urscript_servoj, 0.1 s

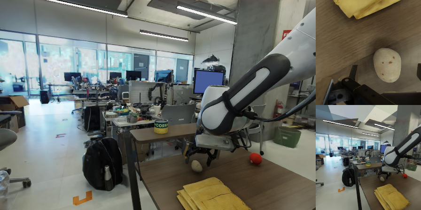R joints 12 65 -2 -76 2 152 32, 750 133 26, 18 3 -98, 38 92 10, 89. Camera 272 541 385, 90 -40 -18, -40 -92 4
servoj([0.2017, 1.1432, -0.0407, -1.3183, 0.0337, 2.6498, 0.5521])
rq_move(0)

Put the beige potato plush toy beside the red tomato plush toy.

rq_move(114)
